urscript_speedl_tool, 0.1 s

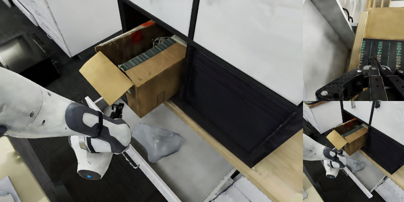R -149 740 485, 15 33 93, 9 -94 32, 0. Camera 815, -2 82 57, 100 3 0

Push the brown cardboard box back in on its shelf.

speedl(in_tool([0.004, 0.017, 0.023, -0.01, 0.04, -0.01]), a=5)
rq_move(254)
